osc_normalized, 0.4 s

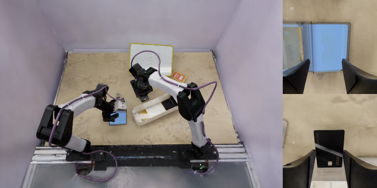R 341 -5 74, 31 13 -94, 41 -91 1, 53. L 217 166 33, -3 -56 -83, -100 -4 6, 63. Camera -159 13 957, 49 -1 -87, -1 -100 1

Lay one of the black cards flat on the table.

[-0.004, -0.006, -0.179, 0.003, -0.001, 0.000, -0.09, 0.000, 0.000, 0.000, 0.000, 0.000, 0.000, -0.45]
